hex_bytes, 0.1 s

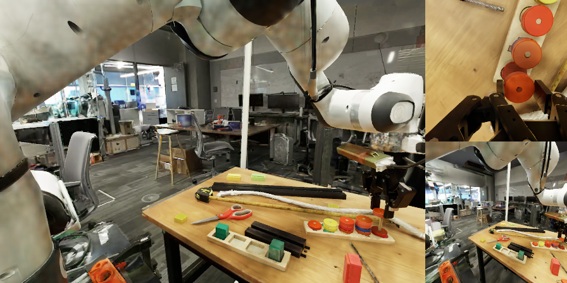R 439 309 508, 0 100 0, -5 0 100, 35. Camera 395, -1 21 98, 100 3 0

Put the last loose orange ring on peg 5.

8008068027FF8087FFFE9
